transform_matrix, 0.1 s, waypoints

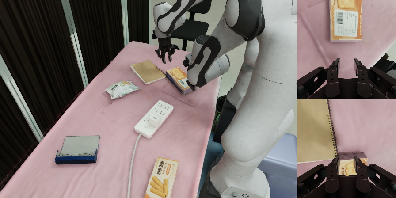R 473 -347 96, -21 7 -98, -65 -75 8, 32. L 241 -164 97, 0 -26 -97, -65 -73 20, 32. Camera 148 724 827, 28 -66 -69, -92 -39 0
right matrix: 0.727 -0.654 -0.210 0.473 -0.656 -0.752 0.073 -0.347 -0.205 0.085 -0.975 0.096; gripper: 0.032
left matrix: 0.761 -0.649 0.003 0.241 -0.626 -0.735 -0.259 -0.164 0.170 0.196 -0.966 0.097; gripper: 0.032

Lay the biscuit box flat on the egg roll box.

right matrix: 0.755 -0.624 -0.201 0.465 -0.632 -0.774 0.030 -0.365 -0.174 0.104 -0.979 0.094
left matrix: 0.787 -0.617 0.008 0.246 -0.593 -0.760 -0.266 -0.188 0.170 0.205 -0.964 0.094
